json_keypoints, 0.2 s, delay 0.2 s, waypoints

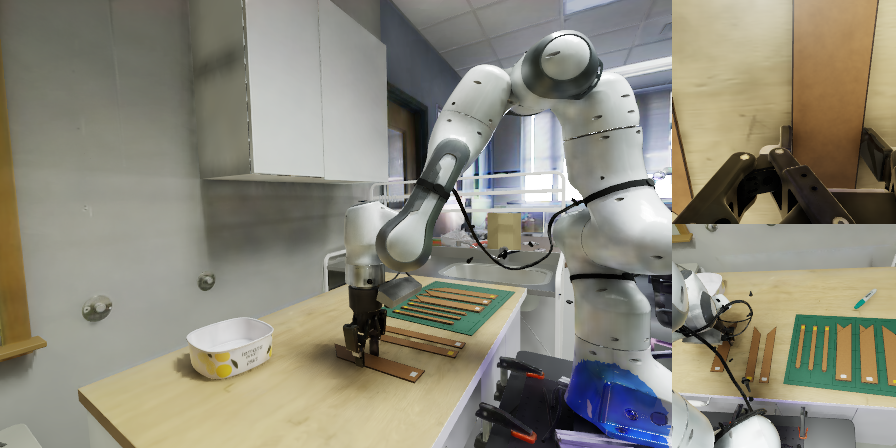R 428 193 9, 0 0 -100, 3 100 0, 52. Camera 49 797 362, 60 -80 -7, -80 -60 -4
{"arm": {"points": [428.6, 193.3, 129.3, 427.1, 157.5, 9.3, 429.3, 229.1, 9.3]}}

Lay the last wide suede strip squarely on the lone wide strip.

{"arm": {"points": [428.1, 192.0, 153.9, 427.2, 176.1, 33.9, 428.2, 207.8, 33.9]}}
